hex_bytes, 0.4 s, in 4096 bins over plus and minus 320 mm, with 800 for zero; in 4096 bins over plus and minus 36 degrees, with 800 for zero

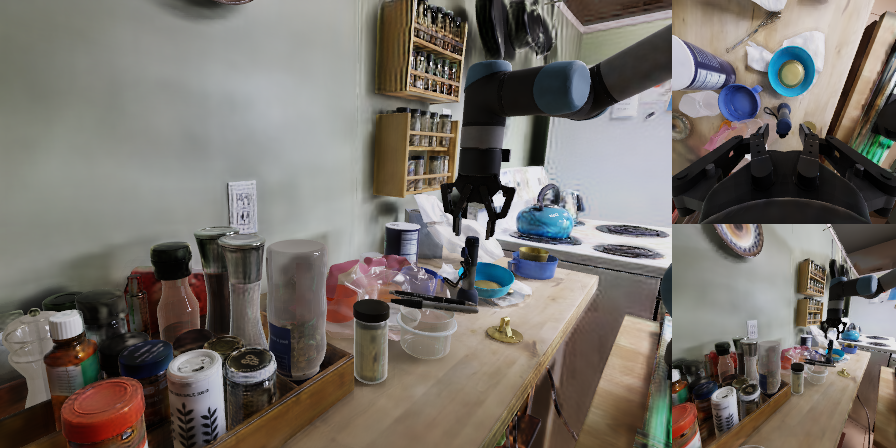R 271 150 694, 0 100 0, 86 0 -51, 48. Camera 320, 0 20 98, 100 -1 0

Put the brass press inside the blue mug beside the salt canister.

75C8B76CC7F97FD80188D
